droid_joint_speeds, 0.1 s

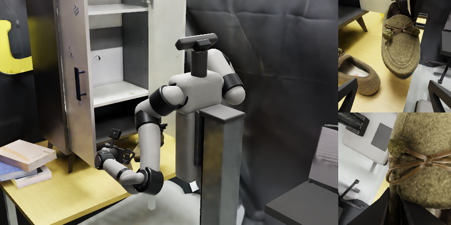R joints -36 48 -57 -117 -18 25 -79, 395 -71 179, -26 21 -94, 88 45 -14, 12. L joints 42 38 20 -137 16 5 -68, 370 119 191, 33 -90 -30, -94 -34 1, 89. Torso joints 708. Base. Camera -1003 979 968, 73 -59 -34, -63 -78 0

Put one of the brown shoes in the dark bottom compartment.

[-0.05, 0.00, -0.02, 0.00, -0.06, 0.00, 0.00, 1.00, 0.00, 0.01, 0.00, 0.00, 0.00, 0.00, 0.00, 0.01, 0.000, 0.000, 0.000, 0.00]
